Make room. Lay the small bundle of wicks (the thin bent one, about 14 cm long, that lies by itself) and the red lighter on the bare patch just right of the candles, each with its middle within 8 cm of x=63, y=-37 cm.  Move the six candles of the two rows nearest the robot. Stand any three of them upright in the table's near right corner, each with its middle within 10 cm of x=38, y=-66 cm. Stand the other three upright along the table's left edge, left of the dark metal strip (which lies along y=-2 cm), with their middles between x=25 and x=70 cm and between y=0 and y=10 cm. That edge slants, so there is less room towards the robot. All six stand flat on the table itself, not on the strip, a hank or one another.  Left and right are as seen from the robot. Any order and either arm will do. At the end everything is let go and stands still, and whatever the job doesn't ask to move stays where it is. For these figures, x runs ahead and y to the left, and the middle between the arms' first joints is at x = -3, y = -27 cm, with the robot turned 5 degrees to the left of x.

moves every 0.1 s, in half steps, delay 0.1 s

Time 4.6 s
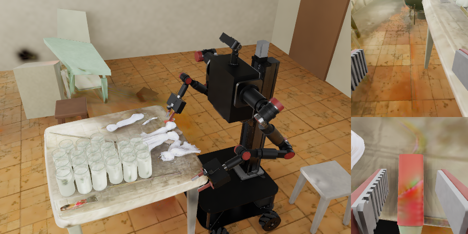C535 R488813697454585474450500587038e567793750 L525797524413536467465500593070e656784572

R500508500
R502508500
R502508500
R500508502500502500500
R500506502
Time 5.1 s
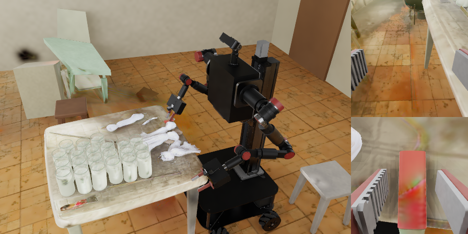C535 R488815697454585474451500587038e569793751 L525797524413536467465500593070e656784572

R500508500
R500508500
R500508500
R502508500
R502508500
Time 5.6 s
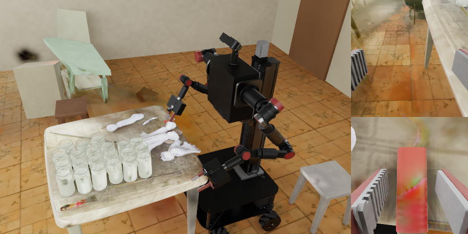C535 R489817697454585474451500587038e570792752 L525797524413536467465500593070e656784572

R500504500
hold
hold
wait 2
R500500500500502500462 L500500500500500500460
R500500500500502500462 L500500500500500500460
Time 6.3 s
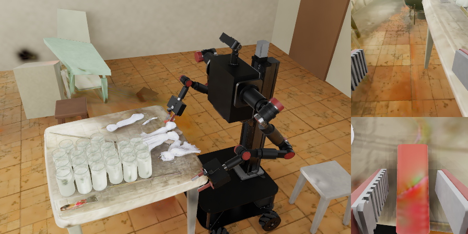C535 R489818697453585474452500588028e571792752 L525797524413536467465500593060e655785572

R500500500500500500472 L500500498500500500468
R500500500500500500477 L500500500500500500480
R486484493500500500477 L487488507501502494492
R472468486500500500477 L474476514503504487500
R453450472500492500490 L454454523504508483500e405540415
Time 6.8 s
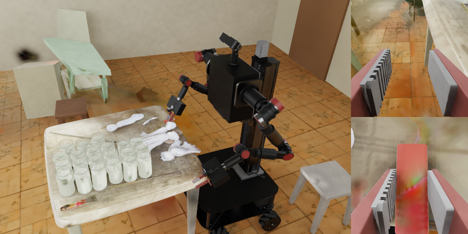C535 R486815696454585474452500588024e563793748 L522795525415541468466501594029e646786564

R438438461500486500490 L441446530507510476500e357538372
R430432452498478502490 L433436529506512474500
R429432448498468502490 L431432530504512472500
R427434447498466500490 L434430527502514473500
R427434449500468500490 L432430534506512474500
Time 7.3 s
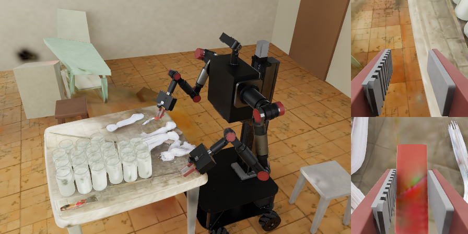C535 R469799684461585465433500574024e533790735 L506780533425564480476502597029e605786537

R429432448500468500490 L432430534506512472500
R429432448498466500490 L432430534506512472500
R429434450498466502490 L432430534506512474500
R431434450500468502490 L434434535508512474500
R439444458500474500490 L443444529505510478500
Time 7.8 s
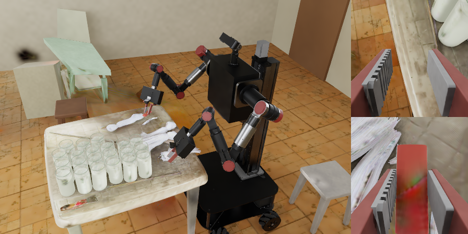C535 R450783670474585454413500549024e507777726 L488765542444583492487501599029e564766534

R452454468500478500490 L456454524504508483500
R476476483500490500490 L478476513502504491500
R493490495 L493488504
hold
hold
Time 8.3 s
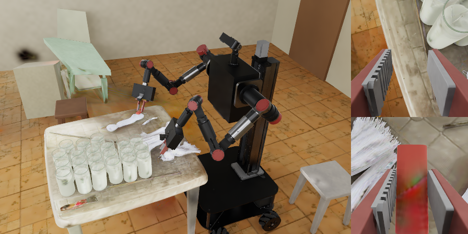C535 R444777666478585452409500541024e497768722 L483759545450587495491500600029e552754536

R493502495e502500498
R469510489496504499490e502498489
R441520482492506500490e504496481
R423536476492508500490e506492472
R418556471494510499490e507490466
R423576468498506498490e508488461
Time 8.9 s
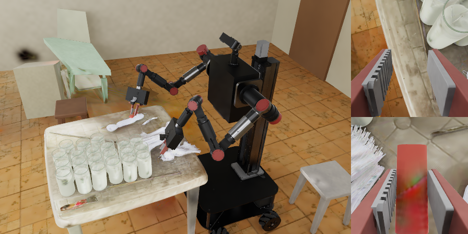C535 R428785662476582449411502546023e498767717 L483759545450587495491500600029e552754536

R438592462e508486461
R457600456504498499490e508486463
R479600453506494499490e509486465
R494588454506490501490e508488470
R504568462506490501490e507490478
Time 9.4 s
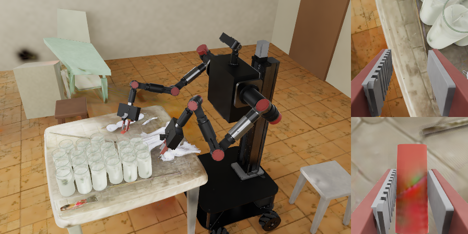C535 R418812650478585451409501542023e500764709 L483759545450587495491500600029e552754536

R507538476504494501490e503494487
R504514489e503500495
hold
hold
hold
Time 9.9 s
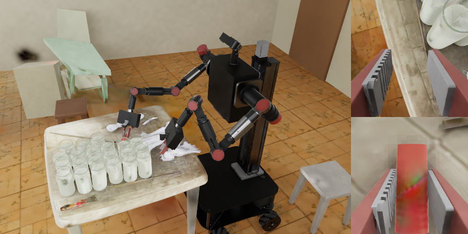C535 R419815648479585452409501541023e501763706 L483759546450587495491500600029e551755538

hold
L491504504e499502504
L469516515504498499500e494504518
L441532528506498501500e489506535
L420546536e486508548
L413556542e484506557
L416560545e484504557
